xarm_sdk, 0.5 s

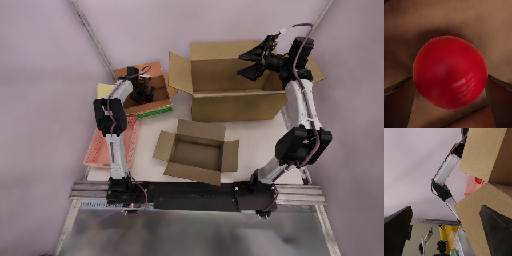R 396 -207 420, 44 90 -6, 23 -18 -96, 87. L 538 280 48, 44 -15 -88, -27 -96 3, 87. Camera -128 -5 838, 50 -1 -87, -2 -100 -1
right.set_servo_cartesian([396.3, -206.9, 420.2, -93.7, -16.6, -25.1])
right.set_gripper_position(850)
left.set_servo_cartesian([537.9, 280.1, 47.7, 178.0, -28.0, -14.9])
left.set_gripper_position(850)

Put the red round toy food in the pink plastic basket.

right.set_servo_cartesian([396.4, -206.9, 420.0, -93.7, -16.6, -25.1])
right.set_gripper_position(847)
left.set_servo_cartesian([553.5, 277.2, 46.8, 178.7, -30.5, -14.9])
